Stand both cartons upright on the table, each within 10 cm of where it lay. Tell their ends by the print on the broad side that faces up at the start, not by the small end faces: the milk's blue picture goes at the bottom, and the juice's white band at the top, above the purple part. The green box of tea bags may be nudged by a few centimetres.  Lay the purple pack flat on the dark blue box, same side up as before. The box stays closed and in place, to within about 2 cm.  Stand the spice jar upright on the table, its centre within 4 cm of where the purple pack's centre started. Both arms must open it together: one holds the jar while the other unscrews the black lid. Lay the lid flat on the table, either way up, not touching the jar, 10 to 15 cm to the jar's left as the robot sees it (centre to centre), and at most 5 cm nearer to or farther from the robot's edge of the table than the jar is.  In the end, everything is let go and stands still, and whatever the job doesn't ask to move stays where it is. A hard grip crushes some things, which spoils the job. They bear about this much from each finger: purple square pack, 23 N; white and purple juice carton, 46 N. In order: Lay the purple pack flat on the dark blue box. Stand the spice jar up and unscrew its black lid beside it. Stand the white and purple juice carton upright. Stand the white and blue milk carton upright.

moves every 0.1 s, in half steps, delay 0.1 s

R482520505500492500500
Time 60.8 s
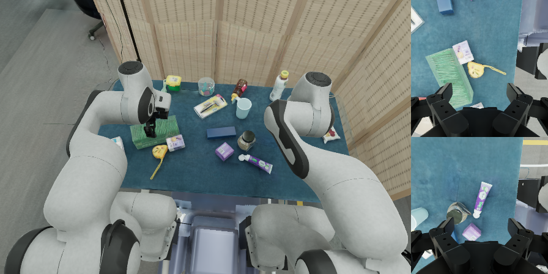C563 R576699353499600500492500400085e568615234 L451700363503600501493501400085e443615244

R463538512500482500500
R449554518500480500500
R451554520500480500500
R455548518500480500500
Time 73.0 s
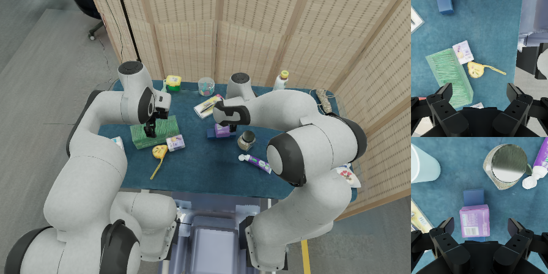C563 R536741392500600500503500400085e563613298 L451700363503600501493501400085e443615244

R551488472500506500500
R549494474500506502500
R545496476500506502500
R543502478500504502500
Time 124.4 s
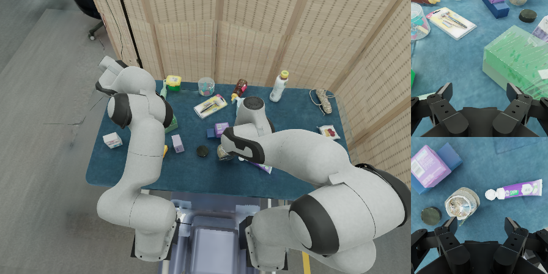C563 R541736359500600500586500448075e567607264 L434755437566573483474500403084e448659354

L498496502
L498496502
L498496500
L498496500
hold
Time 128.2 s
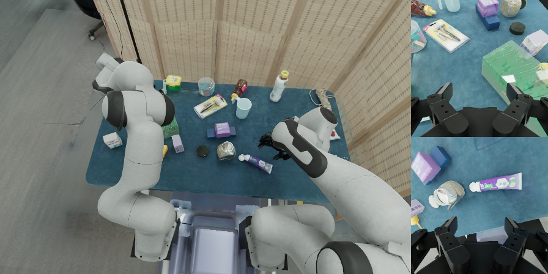C563 R569724345467594503580530449075e577614236 L438744428565574483474500403084e451644346

L500482500
L498486500
L500484500
L500484500
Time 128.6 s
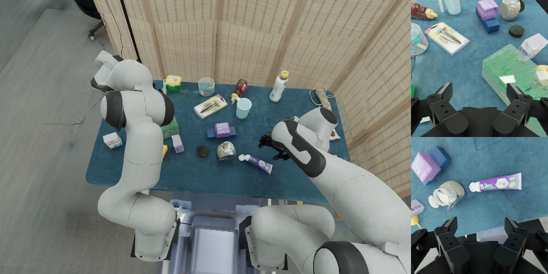C563 R569725345467594503580530449075e576614236 L438740428565574483474500403084e451642345

L500488500
hold
hold
hold
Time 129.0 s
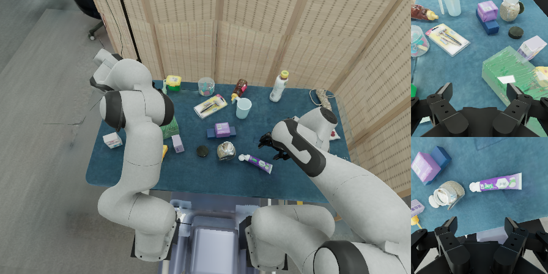C563 R569725345467594503580530449075e576614236 L438738428565574483474500403084e451642345

hold
hold
hold
hold
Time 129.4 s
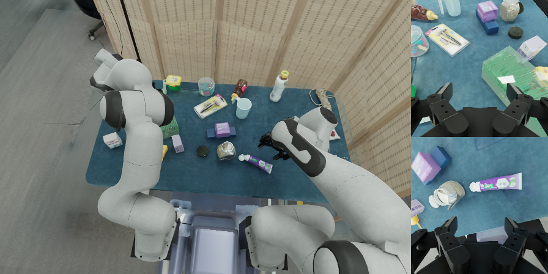C563 R569724345467594503580530449075e576614236 L438738428565574483474500403084e451642345

hold
hold
hold
hold
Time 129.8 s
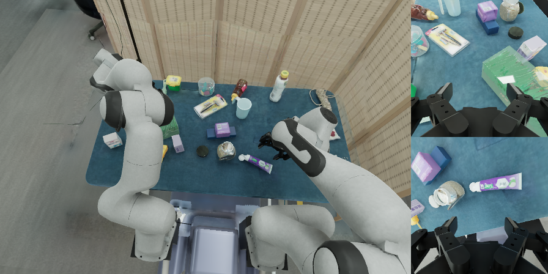C563 R569724345467594503580530449075e576614236 L438738428565574483474500403084e451642345

hold
hold
hold
hold
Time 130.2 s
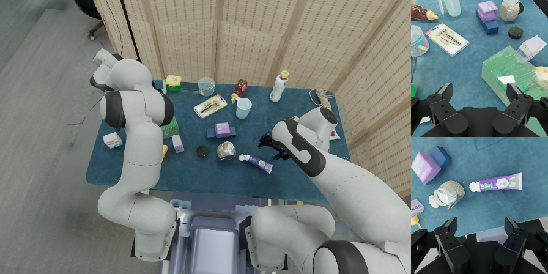C563 R569724345467594503580530449075e576614236 L438738428565574483474500403084e451642345

done
